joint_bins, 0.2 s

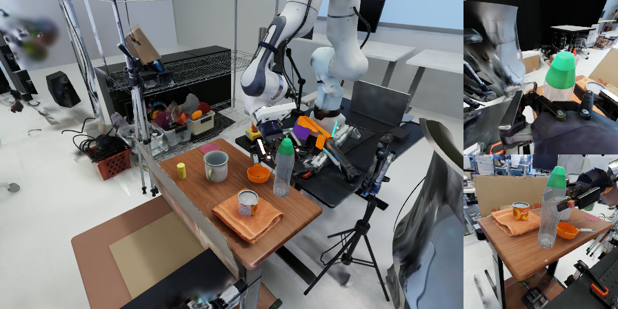R joints -3 12 3 -144 92 119 29, 475 196 149, 23 88 -40, 96 -27 -2, 86. Camera 1000 608 642, -48 -66 -58, -81 59 0

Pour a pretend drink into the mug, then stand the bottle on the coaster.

128 127 128 127 130 129 127 131
